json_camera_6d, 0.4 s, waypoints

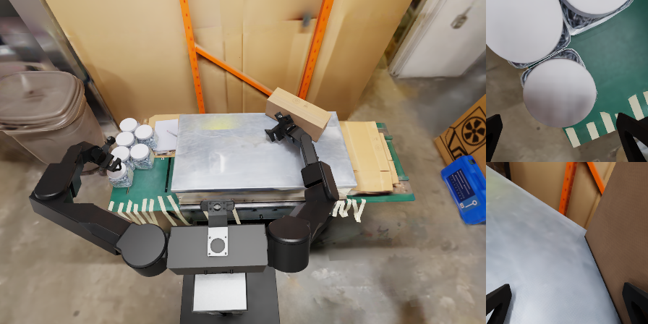R 156 -188 1348, -51 -39 77, 75 -63 19, 98. L -623 12 1250, 6 36 93, 92 35 -20, 100. Camera 1254, 2 -52 -86
{"right": {"position": [0.156, -0.188, 1.348], "rotation": [-0.411, -0.675, -0.613, 0.755, -0.629, 0.186], "gripper": 0.098}, "left": {"position": [-0.623, 0.012, 1.250], "rotation": [0.393, -0.865, 0.311, 0.917, 0.346, -0.198], "gripper": 0.100}}

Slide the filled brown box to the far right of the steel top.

{"right": {"position": [0.183, -0.196, 1.359], "rotation": [-0.416, -0.693, -0.589, 0.775, -0.609, 0.168], "gripper": 0.100}, "left": {"position": [-0.622, 0.012, 1.250], "rotation": [0.394, -0.868, 0.304, 0.917, 0.346, -0.200], "gripper": 0.100}}
